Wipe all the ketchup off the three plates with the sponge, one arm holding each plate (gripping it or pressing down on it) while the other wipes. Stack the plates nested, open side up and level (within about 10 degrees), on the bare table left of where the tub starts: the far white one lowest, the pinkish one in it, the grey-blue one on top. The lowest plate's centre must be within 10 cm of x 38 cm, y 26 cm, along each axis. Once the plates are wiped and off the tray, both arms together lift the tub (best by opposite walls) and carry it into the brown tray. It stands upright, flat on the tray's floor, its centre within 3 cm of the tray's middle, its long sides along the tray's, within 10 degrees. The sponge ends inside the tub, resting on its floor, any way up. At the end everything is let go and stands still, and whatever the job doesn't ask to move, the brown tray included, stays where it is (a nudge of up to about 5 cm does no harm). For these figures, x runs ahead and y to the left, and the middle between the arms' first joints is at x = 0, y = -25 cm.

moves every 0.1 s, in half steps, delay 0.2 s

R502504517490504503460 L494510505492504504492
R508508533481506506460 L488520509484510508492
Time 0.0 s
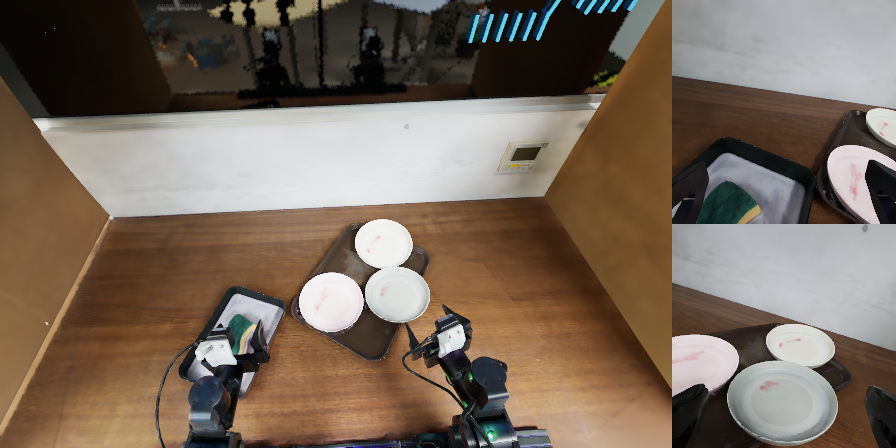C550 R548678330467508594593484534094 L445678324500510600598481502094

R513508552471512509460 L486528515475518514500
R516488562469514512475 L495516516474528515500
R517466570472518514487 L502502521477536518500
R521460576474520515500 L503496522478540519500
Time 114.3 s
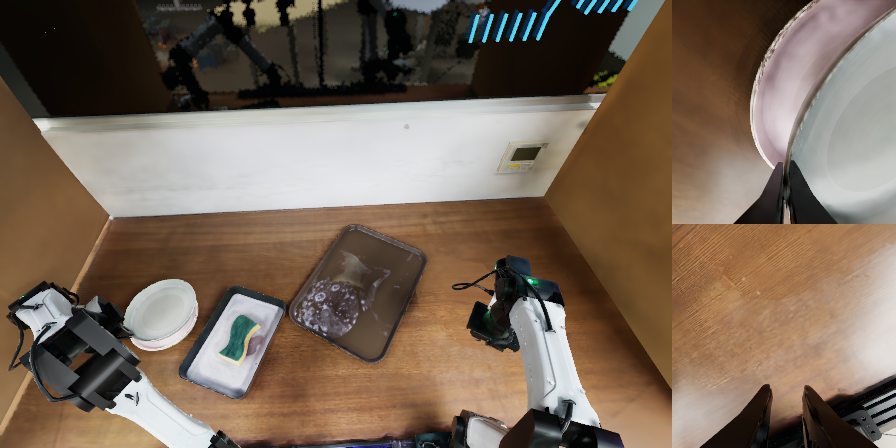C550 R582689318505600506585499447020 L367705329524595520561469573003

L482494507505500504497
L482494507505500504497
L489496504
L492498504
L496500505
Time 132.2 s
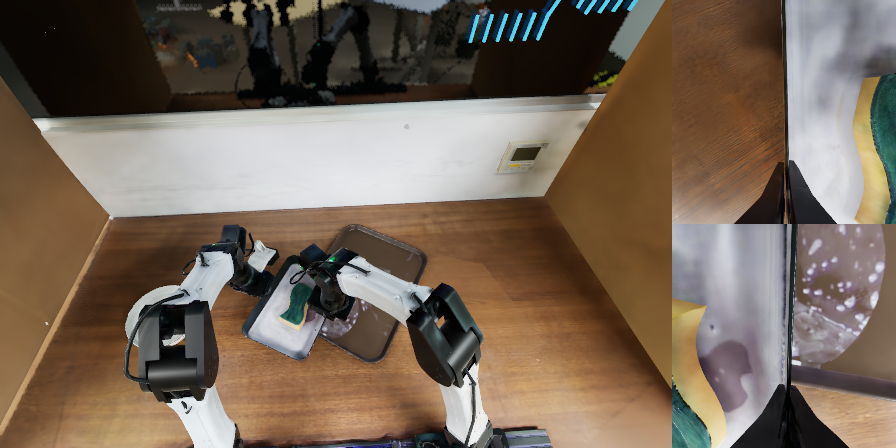C550 R494705341489599505590512458003 L453702359530593520589480459003

R549484534504500508498 L551490538
R554484535506500509498 L556490542505500504498
R567484540506502509498 L570490550
R550484530504500508498 L554490538
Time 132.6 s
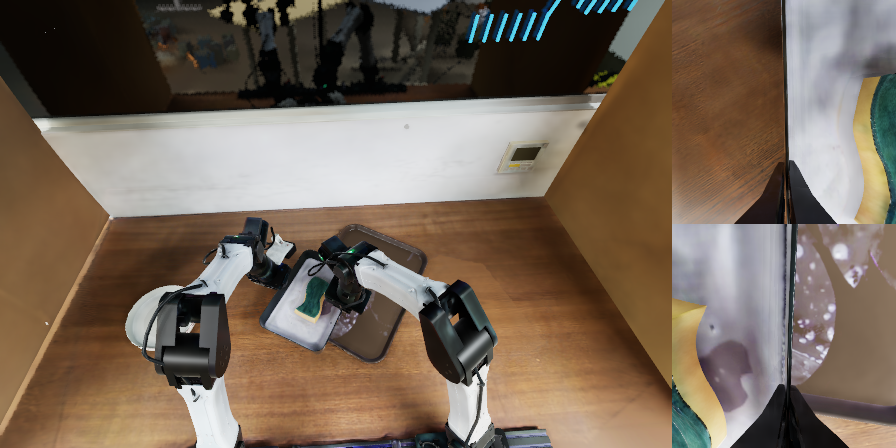C550 R504705346489599505589512456003 L464702364531593519588480457003

R547484530504500508498 L551492535503498502498
R553484532504500508498 L554492538503500502498
R567484537504502508498 L570494547
R551484528504500508498 L554494535503500502498
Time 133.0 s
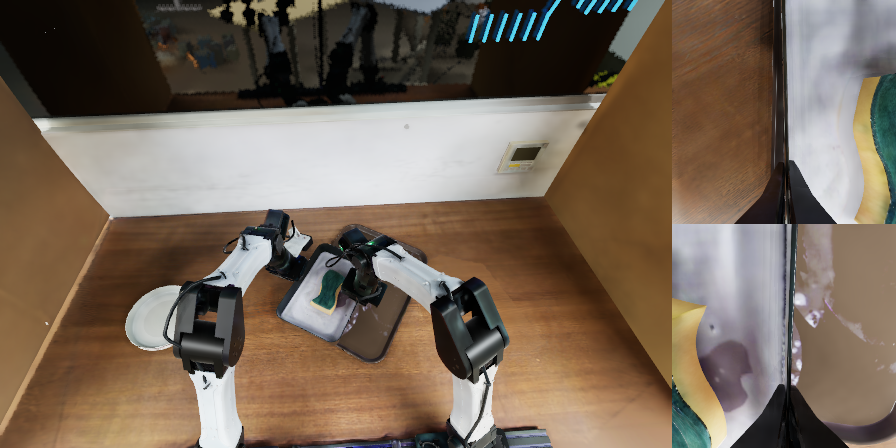C550 R514706351489599505588512454003 L474702370531593519587480455003

R550484527504500508498 L552494534
R553484529506502509498 L557494537505500504498
R567486535504502508498 L571496545503502502498
R550486527504500508498 L552498534
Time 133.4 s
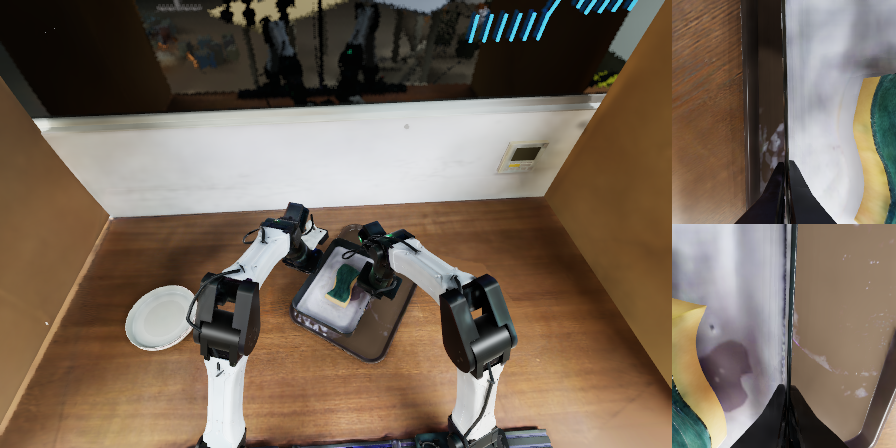C550 R524706356489599506587512452003 L485702376532593518586480453003

R536502522504498508498 L537514527
R523514520506498509498 L525526523
R523524520503498510498 L523536522
R520524517503498510498 L520536520502496504498
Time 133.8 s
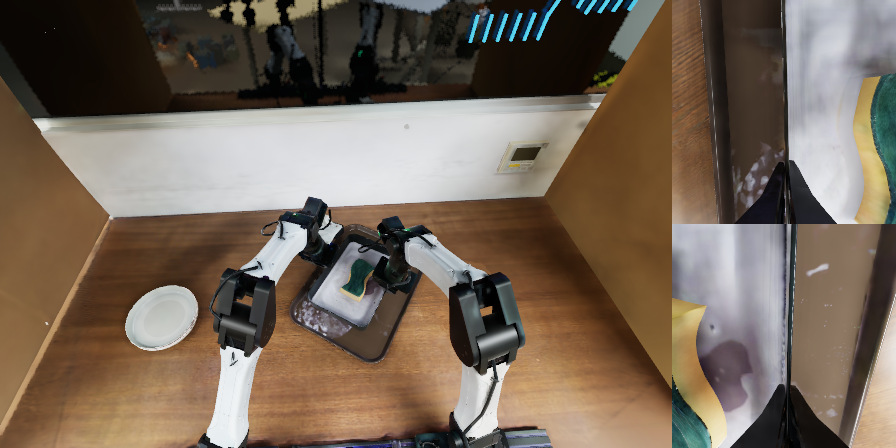C550 R533707360490599506586512450003 L495703381533593518585480451003

R508524516503496510498 L507536518502496504498
R499522514503496510498 L499534514504496505498
R493520512503496510498 L493530512504496505498
R491518508503496510498 L491530508501494506498
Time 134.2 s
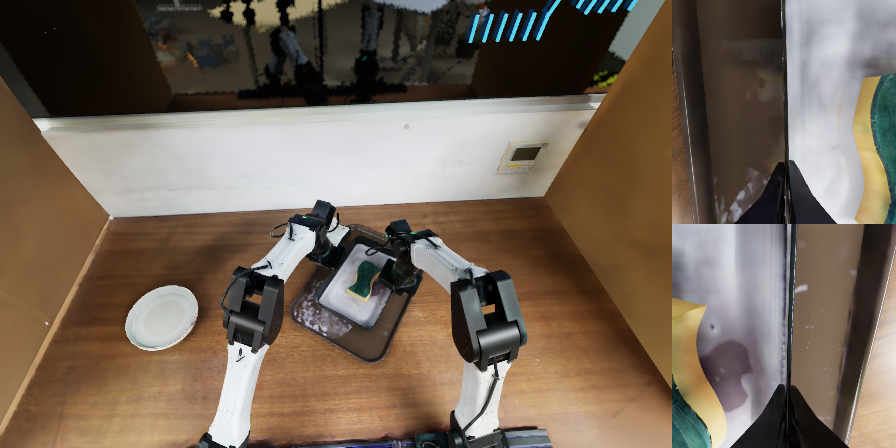C550 R538711361490599507585512449003 L499708382533593518584479450003

R492522501500496510498 L490536503498494506498
R493524500498496509498 L490540500498494506498
R490526500498496509498 L488540499498494506498
R489518502498494509498 L488534499498494506498
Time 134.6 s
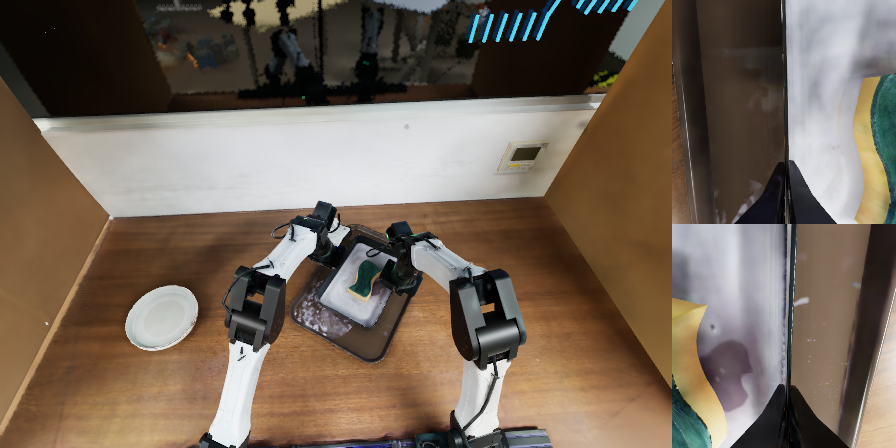C550 R538713362490599509585513449003 L500710384533592519584480449003

R490512500498496509498 L487528500498494506498
R489508502500496510498 L487524500499494504498
R490508503500496510498 L487522500499494504498
R490506500498496509498 L487522500498494506498
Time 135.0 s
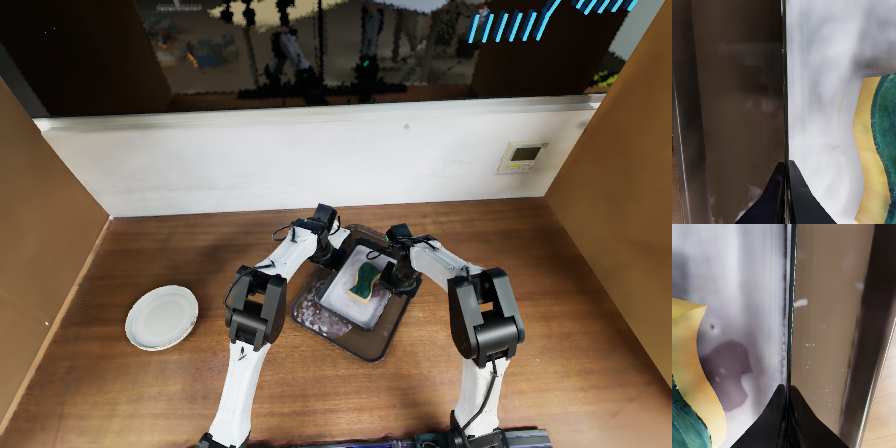C550 R538715362490599508585513449003 L500712383533592519584480450003

R489504502500496510498 L487518500498496506498
R489502502500496510498 L490516500499496504498
R490500500498496509498 L493514500
R490498500498496509498 L494512498
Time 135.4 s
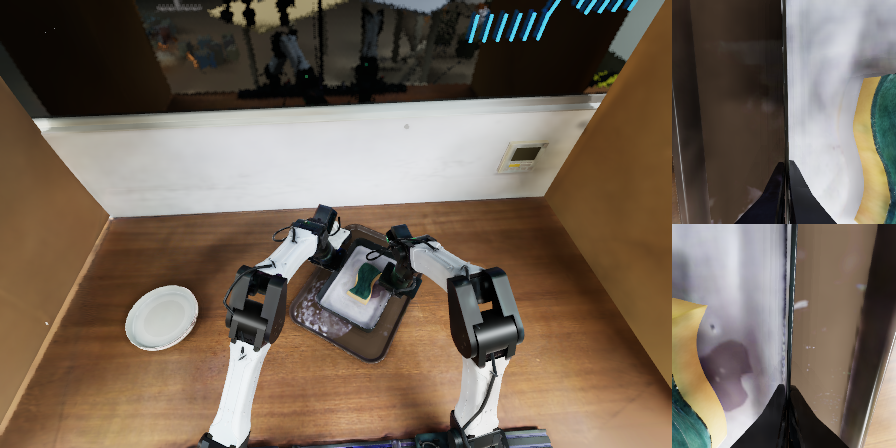C550 R538716362490599508585513449003 L500713383533592519584480450003

R490496500500496507498 L494512498
R492494501501496506498 L494510498
R492494501 L494510498
R490494500 L494510498
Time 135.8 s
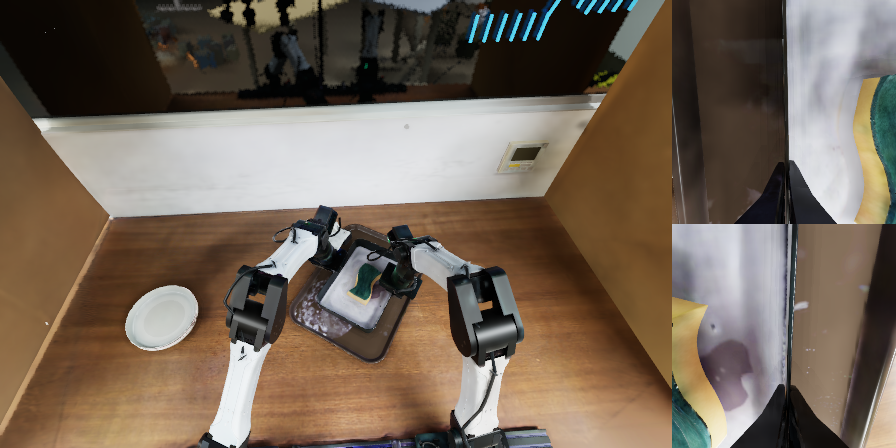C550 R538717362488599508585514449003 L500713383533593519585481450003

R490494500 L494510498
R492494501 L494510498
R492496501499500504532 L494510498498498503532
R493496502500500503532 L494510498498498503532
R504496505502502497519 L495508496499500502518
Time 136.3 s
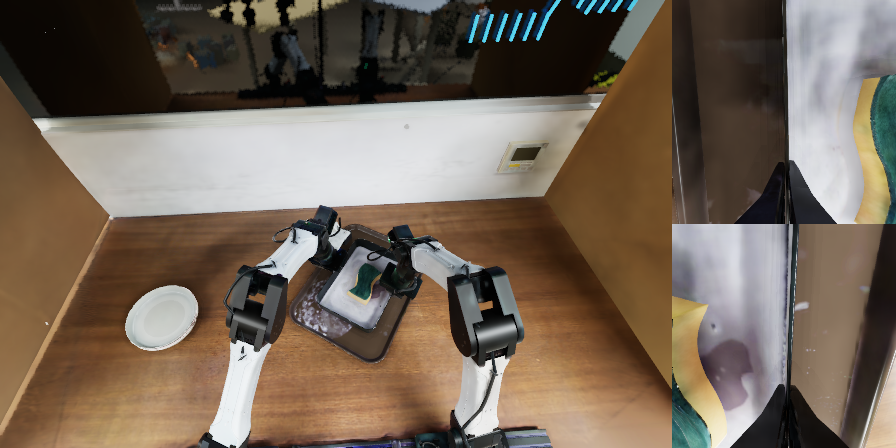C550 R538717362486599507585516450009 L500713384532593520585481451009

R518500509504504488500
R521500508505506486500 L500496500
R521500508505506486500 L502492501
R518500509504506488500 L500492503
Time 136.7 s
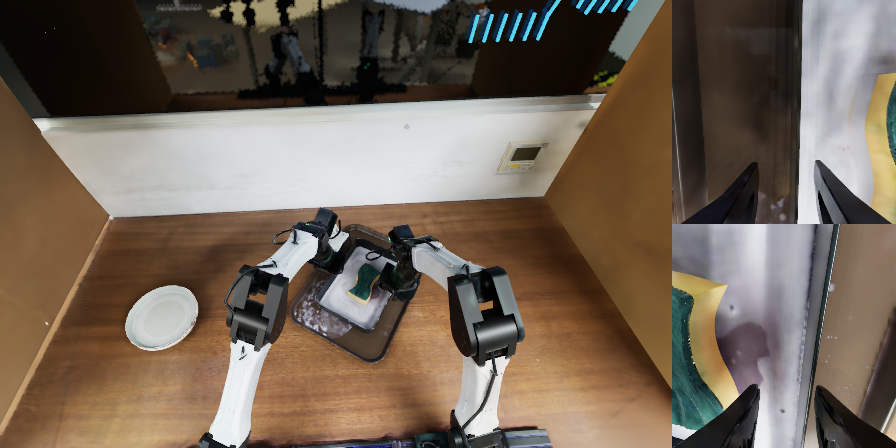C550 R535716361479598505585521451034 L499715383530593519586482452033

R517500508503504490500 L500492503
R514470505503504492500 L500464503
R513442502502504494500 L500436503
R510418500 L504408508
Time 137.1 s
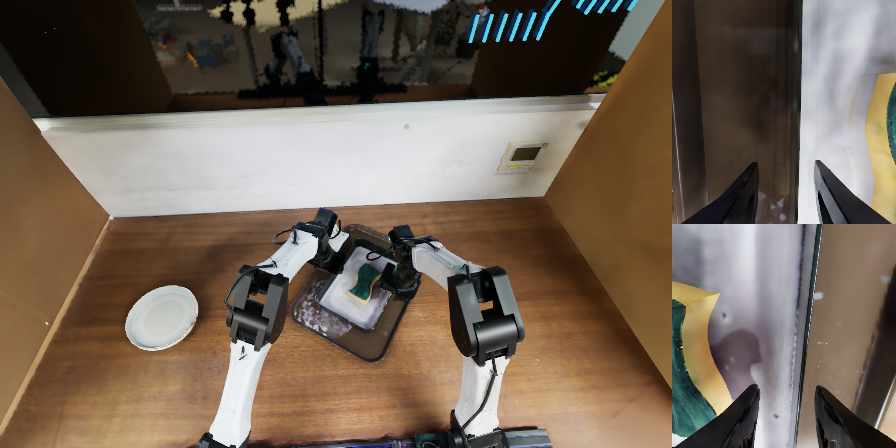C550 R536717362483598506585518451034 L499715383530593519586482452033

R509406504 L507390518510502497500
R509408504 L505386516511502496500
R509412502 L506388515511502496500
R504442501 L506422512508502496500
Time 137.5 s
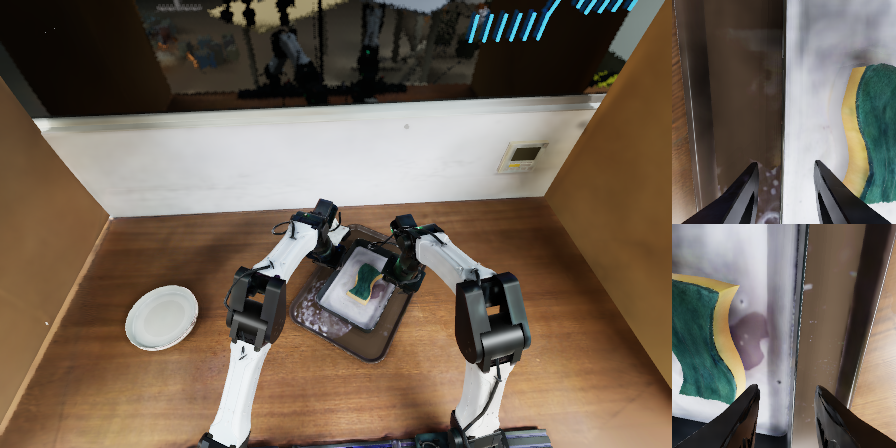C550 R538705361486599506585516450034 L498705382529594516586481453033

R503470502 L506454512508502496500
R505492496 L504486505
R506498495
R506498495
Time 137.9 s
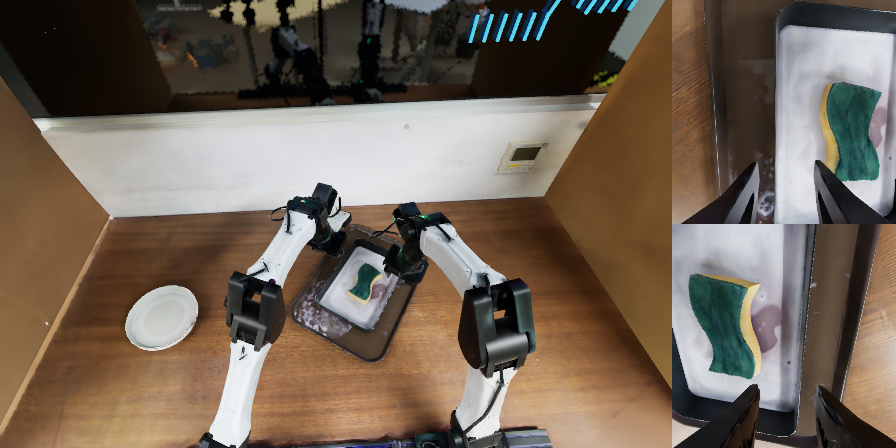C550 R538696362485599509585517451034 L499694384530593520586482452033

R506498495 L502496501
R505496496 L503496502
R504496498 L502496501
R503496500
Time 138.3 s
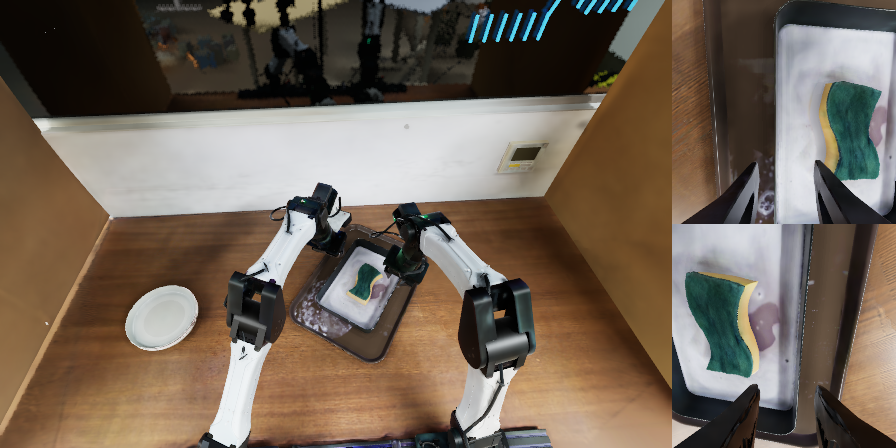C550 R538696361485599507585516451034 L499694384530593519586482451033

hold
hold
hold
hold
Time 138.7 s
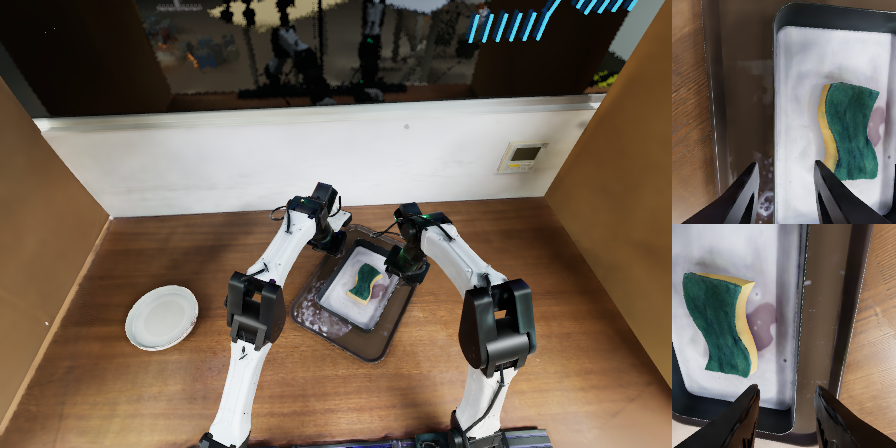C550 R538696361486599507585516450034 L499693384531593519585482451033

hold
hold
hold
hold
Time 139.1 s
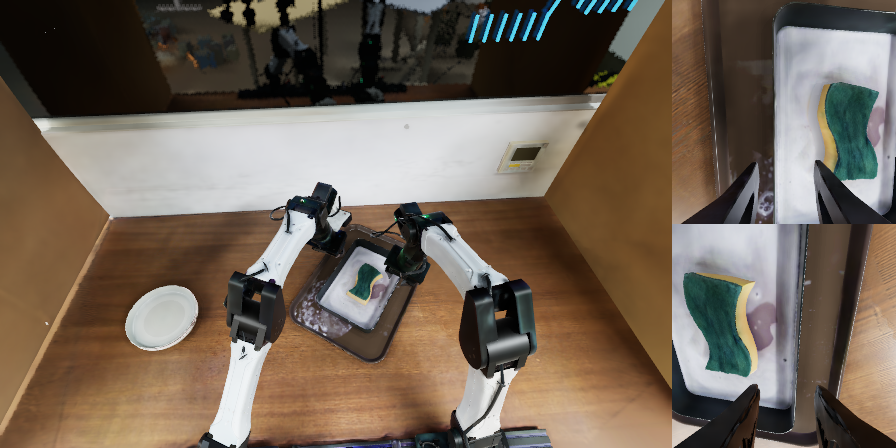C550 R538696361486599507585516450034 L499693384531593519585482451033

hold
hold
hold
hold
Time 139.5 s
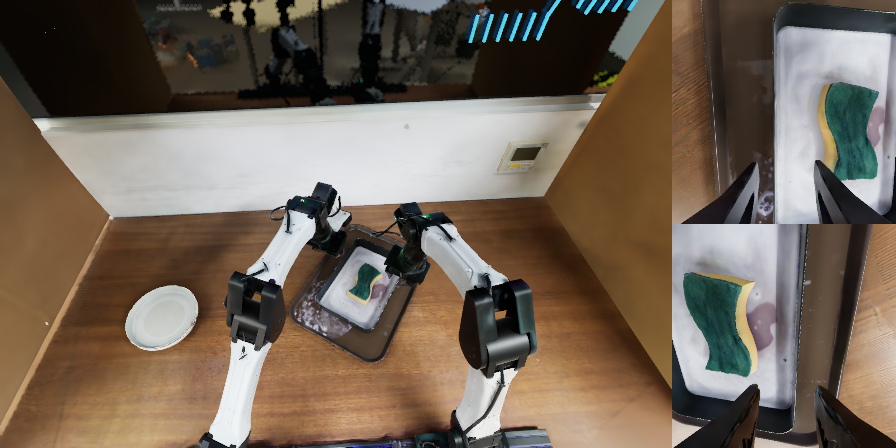C550 R538696361486599507585516450034 L499693384531593519585482451033

hold
hold
hold
hold
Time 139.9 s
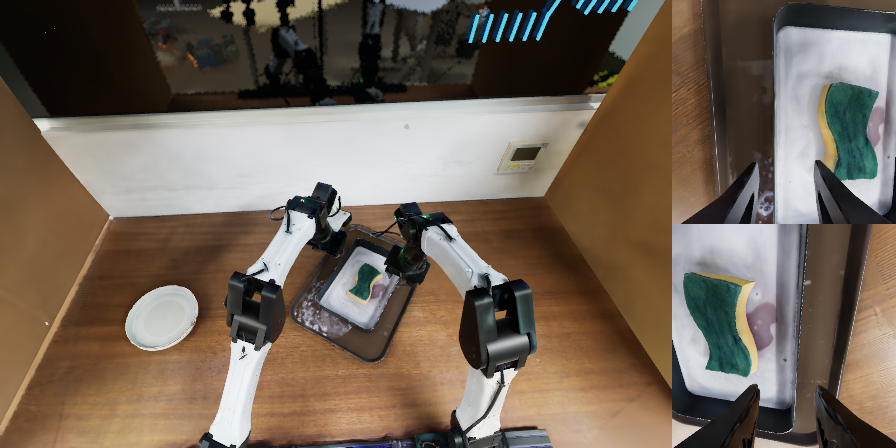C550 R538696361486599507585516450034 L499693384531593519585482451033

done
